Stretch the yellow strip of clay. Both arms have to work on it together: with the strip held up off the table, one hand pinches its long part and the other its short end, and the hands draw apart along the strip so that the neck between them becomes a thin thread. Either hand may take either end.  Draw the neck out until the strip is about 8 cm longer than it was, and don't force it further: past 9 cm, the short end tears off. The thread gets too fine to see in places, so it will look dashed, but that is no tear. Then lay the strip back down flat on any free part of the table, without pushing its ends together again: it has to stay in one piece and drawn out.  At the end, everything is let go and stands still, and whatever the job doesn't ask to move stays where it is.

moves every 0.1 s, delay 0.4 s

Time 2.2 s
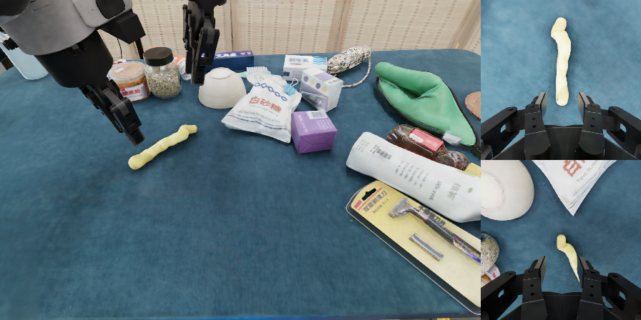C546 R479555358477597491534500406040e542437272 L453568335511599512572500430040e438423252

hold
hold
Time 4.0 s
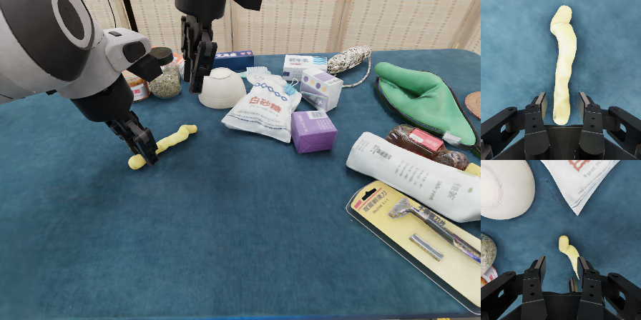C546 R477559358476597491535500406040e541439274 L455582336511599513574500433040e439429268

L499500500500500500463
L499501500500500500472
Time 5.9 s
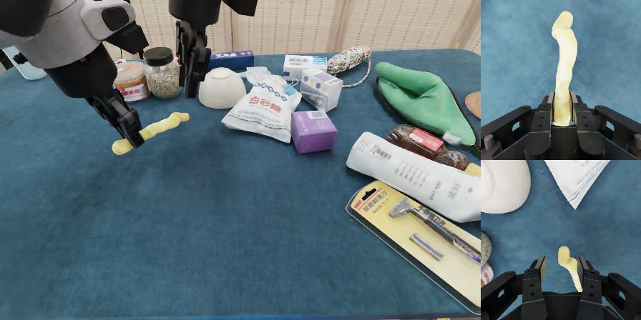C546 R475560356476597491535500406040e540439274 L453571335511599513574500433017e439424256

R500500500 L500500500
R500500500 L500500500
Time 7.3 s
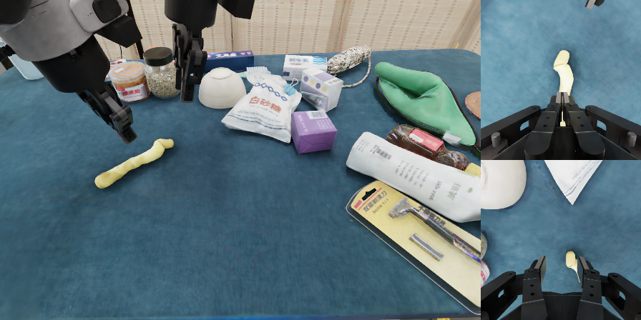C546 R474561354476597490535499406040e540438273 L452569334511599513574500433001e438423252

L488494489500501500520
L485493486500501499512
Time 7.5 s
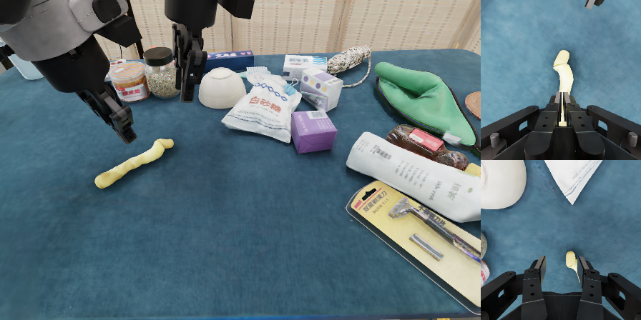C546 R474561354476597490535499406040e540438273 L452569334511599513574500433008e438422252

L483497484
L484503484
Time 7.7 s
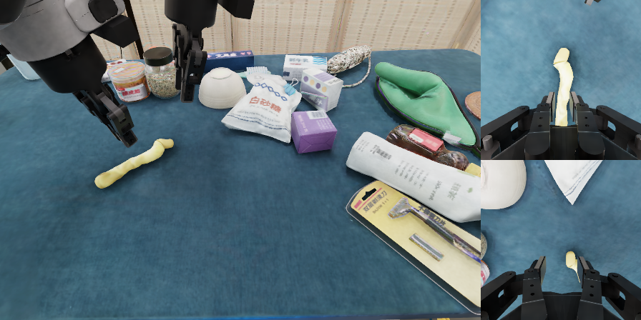C546 R474561354476597490535499406040e540438273 L451568332511599513574500432024e438422251

L490514491
L496521498501501500500
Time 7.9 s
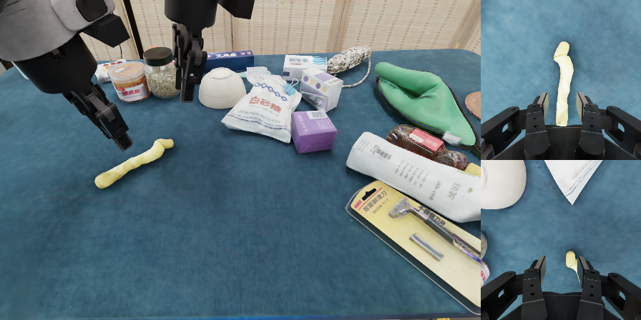C546 R474561354476597490535499406040e540438273 L448567330511599513573500432038e437421248

L500524502
L502521504
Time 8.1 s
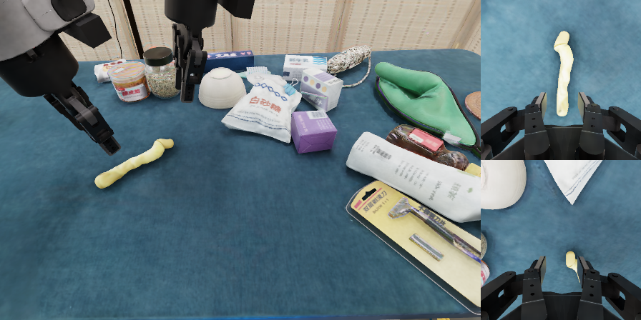C546 R474561354476597490535499406040e540438273 L445566327512598512573500432040e437421245

L502514504
L502512503
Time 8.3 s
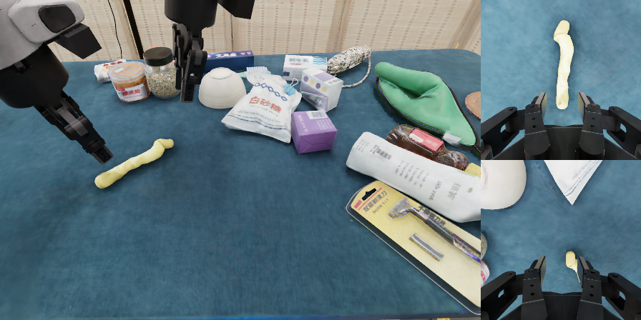C546 R474561354476597490535499406040e540438273 L443569325512598512573500432040e437421246

L500511502500501500500
L500510503
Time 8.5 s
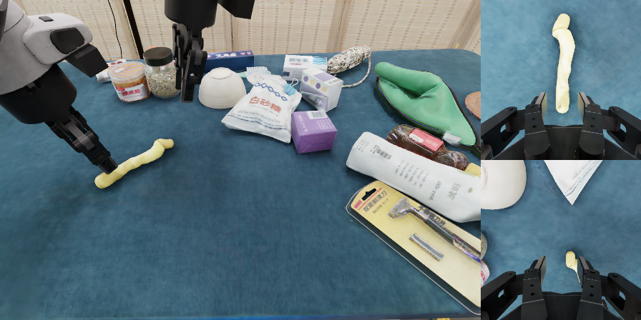C546 R474561354476597490535499406040e540438273 L443573325512599512573500431040e438422251

L500508503
L501505502
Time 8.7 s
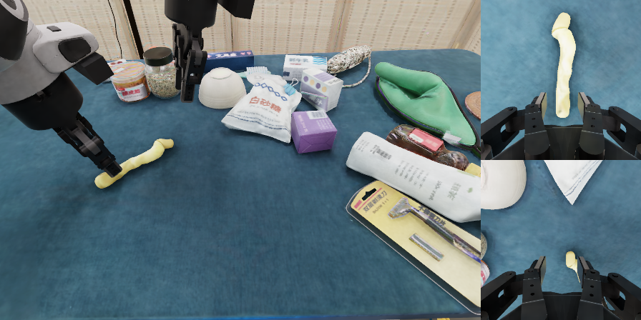C546 R474561354476597490535499406040e540438273 L443577325512598513572500431040e438424256

L501505501
L501505502
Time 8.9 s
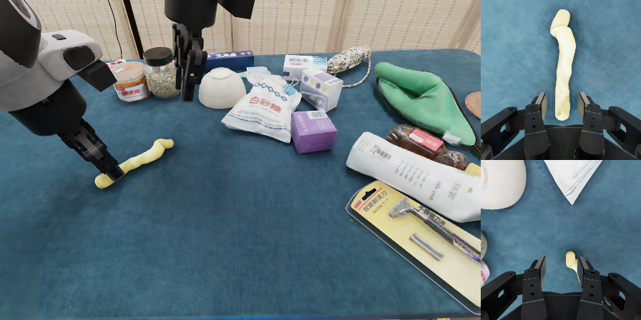C546 R474561354476597490535499406040e540438273 L443578325512598512572500431040e439425258

L500506502
L500505502
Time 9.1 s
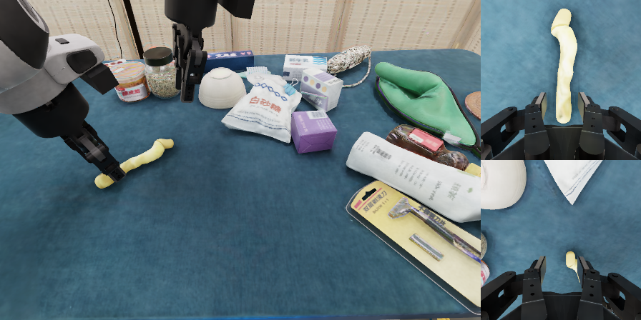C546 R474561354476597490535499406040e540438273 L443580326512598512572500430040e439426260

L500503502500500500460
L500503501500500500460
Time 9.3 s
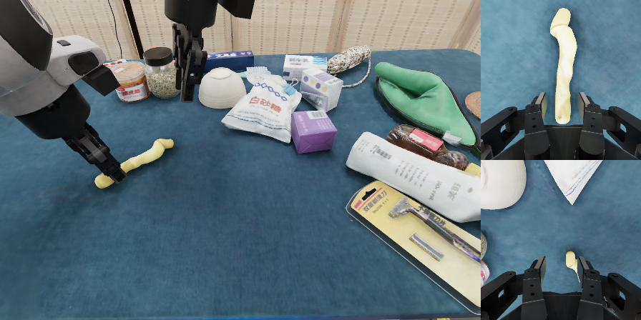C546 R474561354476597490535499406040e540438273 L444580326512598512572500430040e439426261

L500502501500500500463
L500502501501500500472
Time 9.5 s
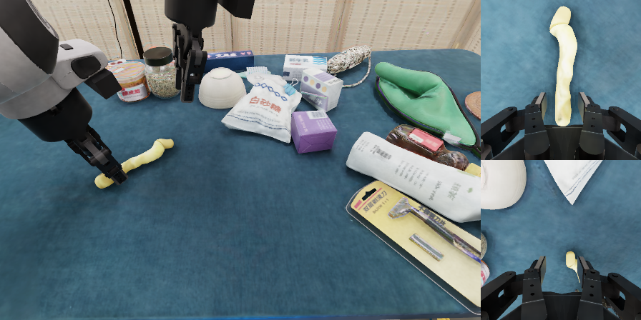C546 R474561354476597490535499406040e540438273 L444582326512598512572500430040e439427262

L500501502501500500481
L500501501500500500486
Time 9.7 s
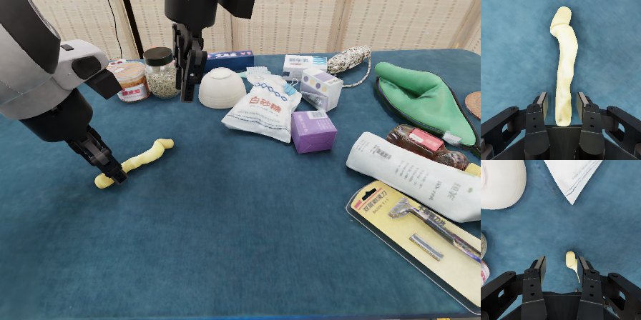C546 R474561354476597490535499406040e540438273 L444582326512598512572500430033e439427263

L500501501500500500486
L500500501500500500486
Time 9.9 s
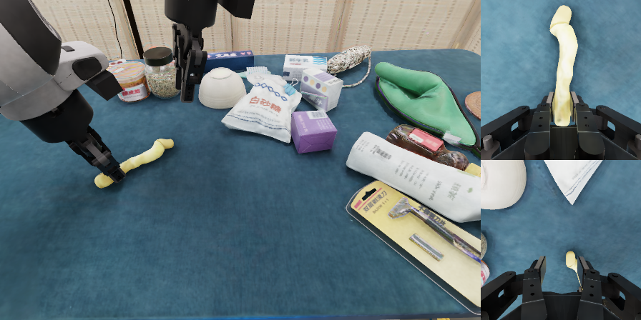C546 R474561354476597490535499406040e540438273 L444582326512598512572500430017e439427263

hold
hold
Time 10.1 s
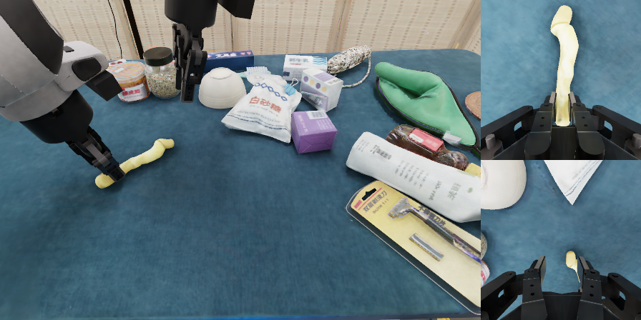C546 R474561354476597490535499406040e540438273 L444582326512598513572500430014e438427263

hold
hold
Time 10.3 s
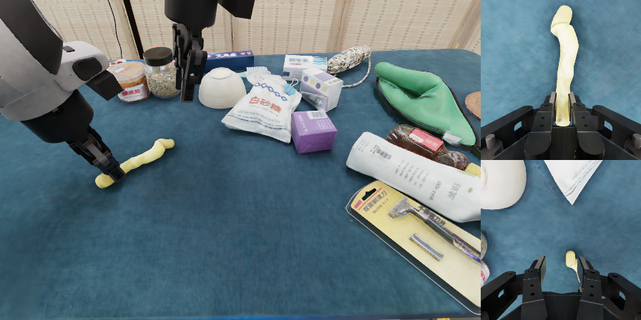C546 R474561354476597490535499406040e540438273 L444582326513598513572500430014e438427263

L500496500
L500491500
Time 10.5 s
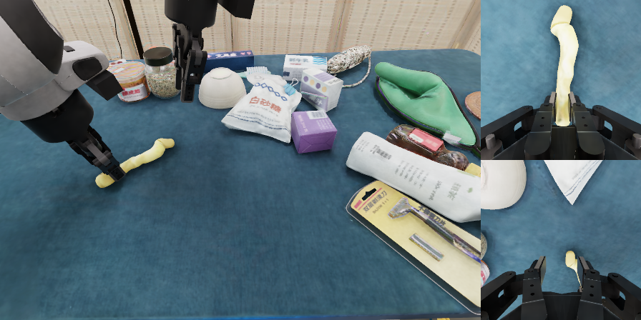C546 R474561354476597490535499406040e540438273 L444582326513598513572500430014e438427263

L502483501
R500499499500499500500 L505477501
R499499499500498500500 L508477504
R499499499500497500500 L509482505499499500490
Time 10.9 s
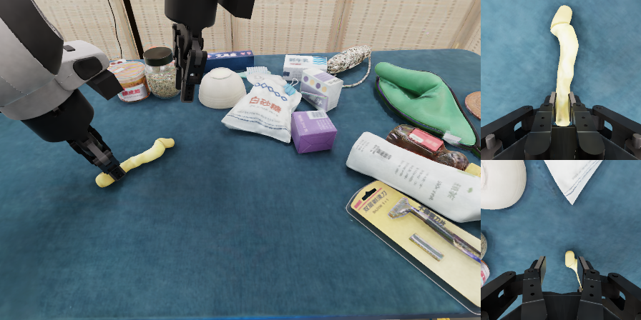C546 R474561354476597490535499406040e540438273 L444582326512598513572500430014e438427263

R499500499 L508487505
L505492503
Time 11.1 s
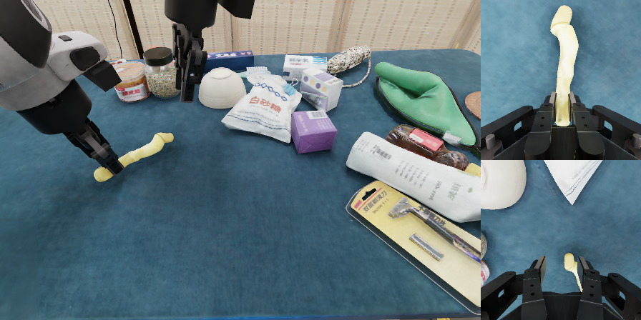C546 R474561354476597490535499406040e540438273 L444578327512598513572500430014e439425259

R499500499500499500500 L504493503
L504494502
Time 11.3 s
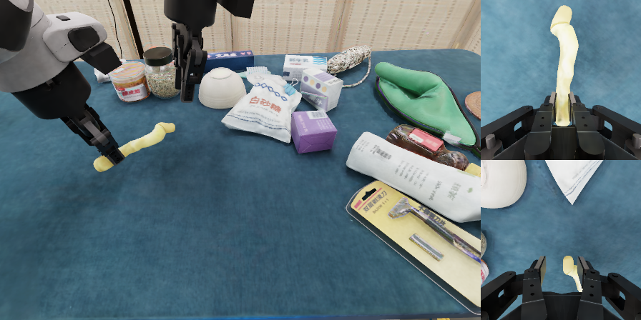C546 R474560354476597490537499407040e540438273 L446573329512598513572500431014e438423254

R499500499500498500500 L506493503
L506493503500499500490
